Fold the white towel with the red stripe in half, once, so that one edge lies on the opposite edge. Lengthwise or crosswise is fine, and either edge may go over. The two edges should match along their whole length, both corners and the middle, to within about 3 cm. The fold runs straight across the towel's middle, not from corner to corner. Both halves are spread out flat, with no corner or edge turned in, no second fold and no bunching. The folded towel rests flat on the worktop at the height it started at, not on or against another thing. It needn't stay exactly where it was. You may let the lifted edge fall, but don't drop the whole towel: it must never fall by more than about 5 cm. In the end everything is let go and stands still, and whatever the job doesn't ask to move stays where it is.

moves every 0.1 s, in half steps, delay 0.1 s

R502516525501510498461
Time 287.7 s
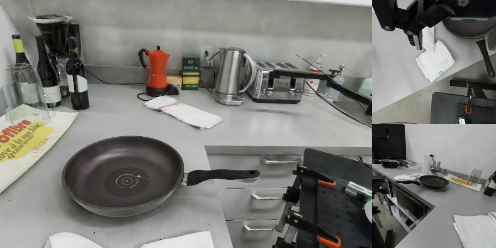C527 R521494352520591463462472412087e619429340

R506530552505520497461
R505530549504520498464
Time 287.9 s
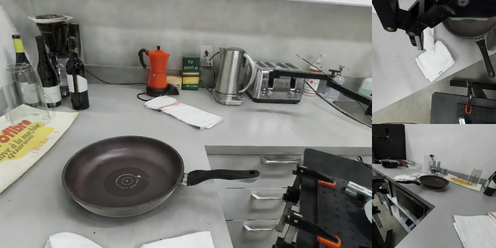C527 R521494354519591462460472413075e619429340

R509540563507524498473
R510548569508528497482
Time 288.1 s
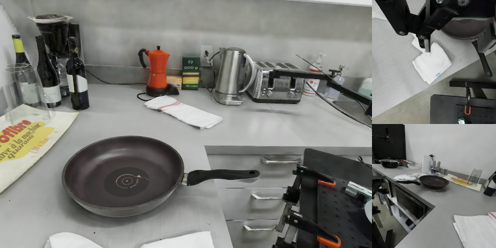C527 R521497358518591462456473415057e619429341

R512554578511534493491
R512544560510526495500
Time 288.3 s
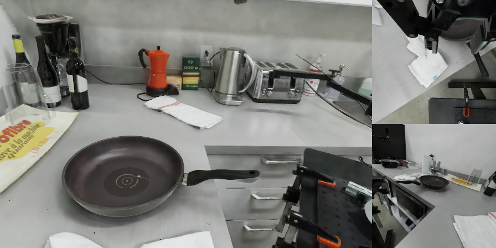C527 R521500364516591462449474418048e619429341

R512546563510528495500
R511548567511530496500
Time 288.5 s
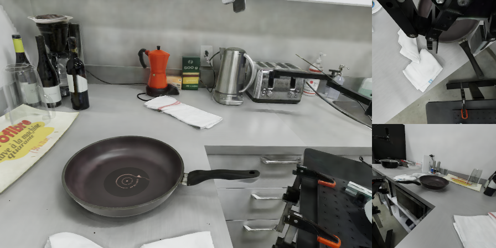C527 R522503368515591462444476421048e618429342

R512554578512534495500
R512542560510526495500
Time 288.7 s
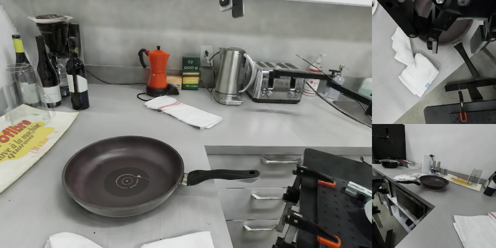C527 R522506373512592463438478425048e618429342

R512544563510528495500
R511548567510530495500
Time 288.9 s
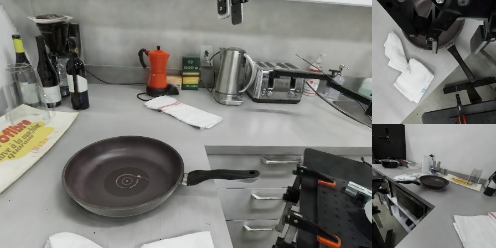C527 R523509378511592463433480428048e617430343

R513554577512534495500
R513544561510526495500
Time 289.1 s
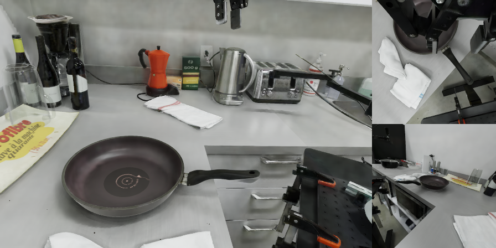C527 R523512383509593464428482433048e616430344

R513546561510526495500
R512550566510530495500
